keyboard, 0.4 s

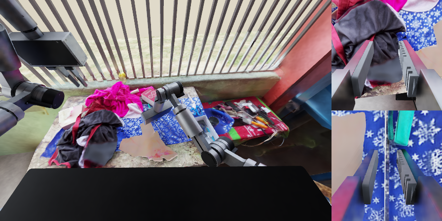R -71 589 387, -17 96 24, 83 0 55, 17. L -334 273 353, 0 99 15, 100 0 1, 23. Base. Head 0 52. Camera 611, 0 78 62, 100 0 0

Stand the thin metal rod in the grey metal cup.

R> a1 f7 s1 x2 L> x1
